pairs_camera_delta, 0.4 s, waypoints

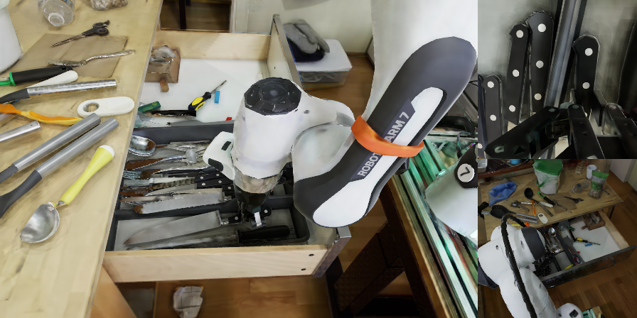R 13 119 664, -9 58 81, 28 80 -53, 18. Camera 630, 6 -66 -75

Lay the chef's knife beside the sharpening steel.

position x=-3 y=+0 z=+1 rotation rx=-0.1 ry=+0.6 rz=+0.8 grip=+15
